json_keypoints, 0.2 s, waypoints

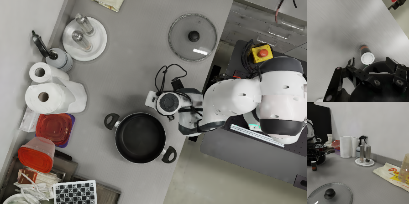R 422 131 101, 0 1 -100, -71 70 1, 83. Camera 461 186 1487, 1 -4 -100, -94 -34 0
{"arm": {"points": [422.1, 129.3, 220.7, 458.6, 94.6, 100.3, 385.6, 167.0, 101.2]}}

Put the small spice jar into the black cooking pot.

{"arm": {"points": [426.0, 128.7, 189.1, 462.4, 92.5, 69.0, 389.6, 165.1, 69.1]}}
